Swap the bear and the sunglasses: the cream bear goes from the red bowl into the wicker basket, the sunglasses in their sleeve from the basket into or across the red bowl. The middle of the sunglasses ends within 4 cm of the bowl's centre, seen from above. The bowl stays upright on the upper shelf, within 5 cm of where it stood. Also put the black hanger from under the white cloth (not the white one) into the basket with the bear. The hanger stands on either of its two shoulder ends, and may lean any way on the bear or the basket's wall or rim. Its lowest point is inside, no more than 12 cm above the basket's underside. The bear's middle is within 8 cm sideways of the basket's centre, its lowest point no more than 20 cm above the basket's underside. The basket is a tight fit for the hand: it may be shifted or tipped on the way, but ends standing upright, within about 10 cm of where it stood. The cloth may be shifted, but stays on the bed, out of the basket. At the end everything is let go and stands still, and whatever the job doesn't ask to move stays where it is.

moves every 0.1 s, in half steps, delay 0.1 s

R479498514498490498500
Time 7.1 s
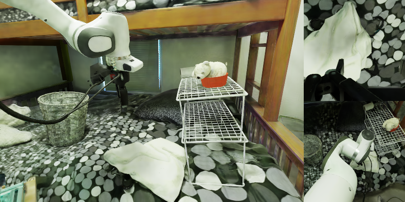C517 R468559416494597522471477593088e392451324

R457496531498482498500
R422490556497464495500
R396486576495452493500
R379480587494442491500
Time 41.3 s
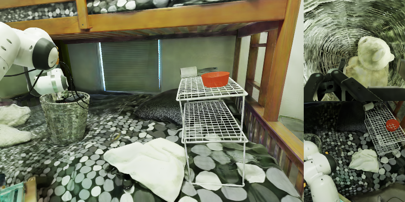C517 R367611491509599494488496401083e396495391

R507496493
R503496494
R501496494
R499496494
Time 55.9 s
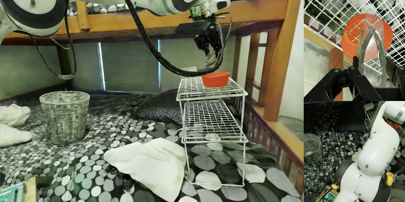C517 R565513431535589530445494583046e440476351

R504500523502494502490
R504502523501494504490
R506498522502494500490
R509488518502494498490
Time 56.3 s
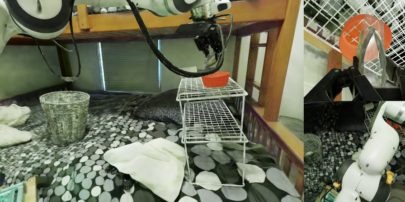C517 R565515432533590530444493583046e441478352

R508478512503494496490
R505474507503496496490
R502478500
R500486498
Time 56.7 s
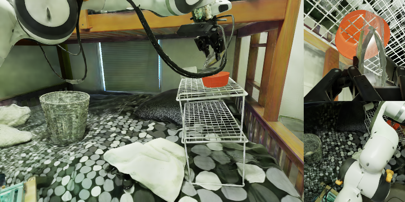C517 R566514435533589532442492581046e443481353

R499496496
R499502496
R499504496
R498504498
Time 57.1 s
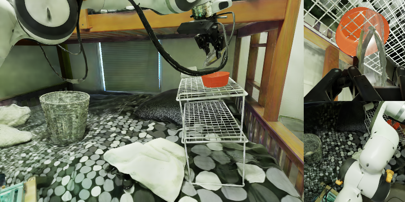C517 R567513434533589532442493581046e443481353

R496504499
R496504499
R496504499
R496504499
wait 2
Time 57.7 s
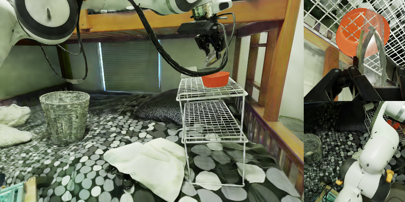C517 R567513434533589532442492581046e443481353

hold
R498496498
R498496498
R498496500
R500496500
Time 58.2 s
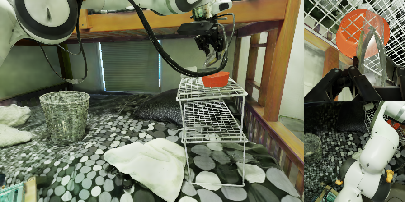C517 R566514434533589532442492581046e443481353

hold
hold
hold
hold
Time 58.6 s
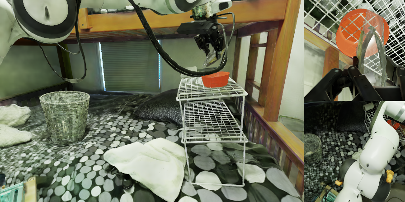C517 R566513434533589532442492581046e443481353

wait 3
R511516506
R522534514
R527554517
R533564519
R531556518
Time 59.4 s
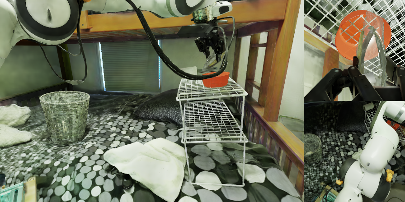C517 R567517435533589532442492581046e444482354

R524548513
R519536510
R513530509
R509526506
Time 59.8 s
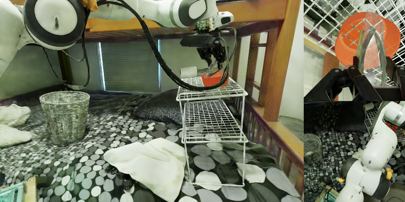C517 R570525436533589531442493581046e445485355

R507524505
R505524505
R505524505
R503522505
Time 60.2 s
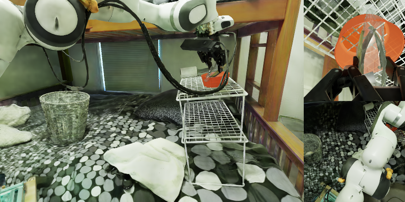C517 R570528436533589532442493581046e445485355

R503516505
R503510505
R503504505
R503502505
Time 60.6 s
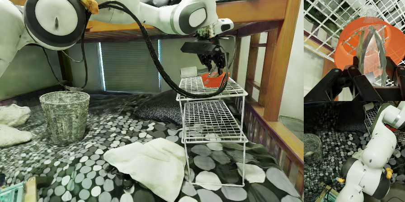C517 R570530436533589531442493581046e445485355

R504502503500500498518
R504502503500500498518
R502502502500500500518
R500502502500500500512
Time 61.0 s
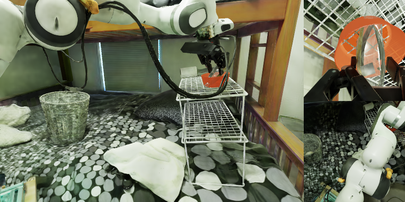C517 R571530436534589532442493581056e445485355

hold
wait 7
R492476490
R483452482
R459420470498502502500
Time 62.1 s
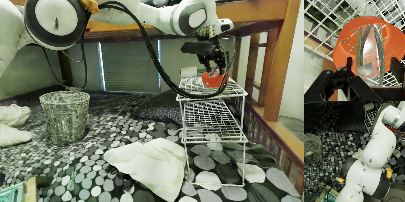C517 R570529437534589532442493581064e445484355

R437398457
R393410451490504510494
R357430450482506517494
R326460454475508522489
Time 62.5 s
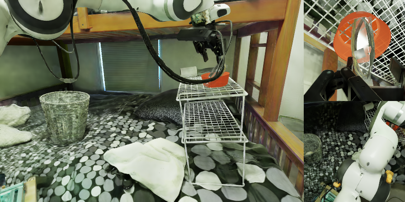C517 R564516435533588533442492581060e439477352

R311482457471510523494
R306506461469512523489
R308520463469512523495
R320548473472510521492
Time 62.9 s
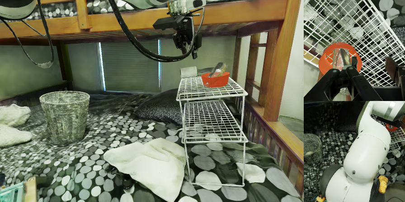C517 R538512434523595522443495582048e426466348

R332568486473508521500
R355596503476506520495
R375616517477502516500
R403630530479500512500
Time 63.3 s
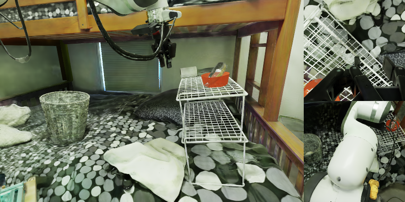C517 R513523436512599512443497582042e418461346

R423638538484498511500
R450642549486498508500
R465648556489498506500
R478652561491500504500
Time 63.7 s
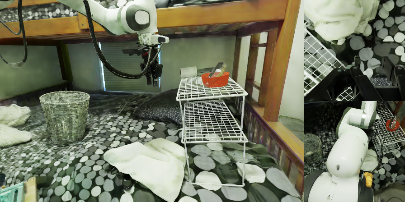C517 R499544443503600505439498579041e418463351

R484654564491500502500
R494656564494502501500
R500656563494502501500
R512656563
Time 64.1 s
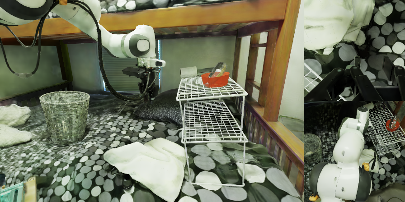C517 R494569452499600502437498577041e423470360

R522654565
R532652567496504497500
R538650566497504495500
R540624559497504495500
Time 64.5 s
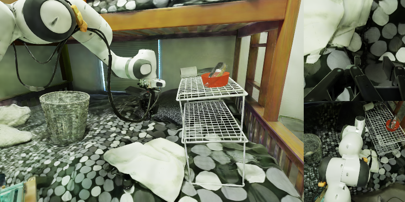C517 R494594459497600500436498577041e429482369

R537598552497506495500
R531554539499506496500
R527520530499506494500
R523498521499506494500
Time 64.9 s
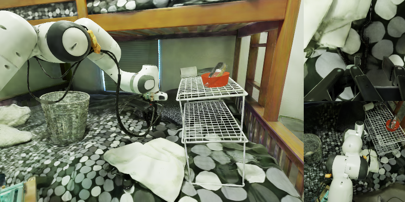C517 R496610464497600500436498577041e434494376

R517490516499506494500
R514490511497504495500
R513494509497504495500
R509498506
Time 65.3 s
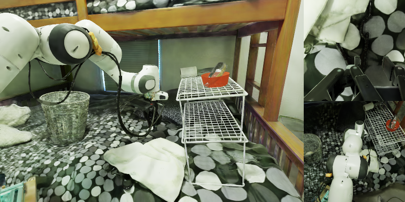C517 R498609466498600501437498577041e434495377

R504502501
hold
hold
hold
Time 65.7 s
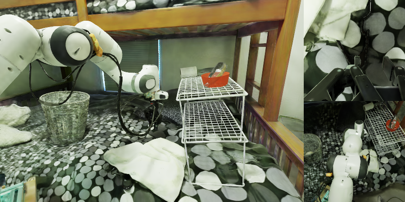C517 R499609467500600500438500578041e434496377

hold
hold
hold
hold
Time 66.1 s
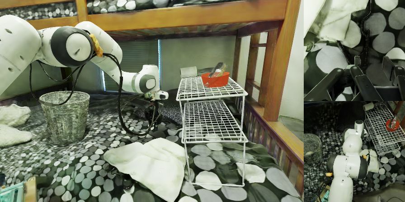C517 R499609467499600499438500578041e434497377

R498520500
R498540500
R500564502
R501578504
R506564509
R508558512
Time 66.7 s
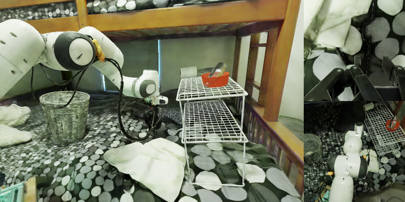C517 R497617465498600498438501578041e435500379

R510548512
R510542512
R508532512
R508528512
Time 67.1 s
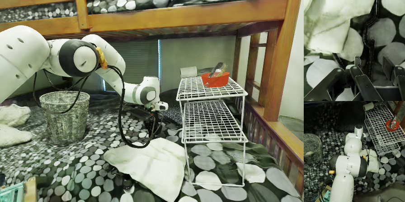C517 R497624466498600497437500578041e436505380

R508524512
R508522512
R508520510
R508522510
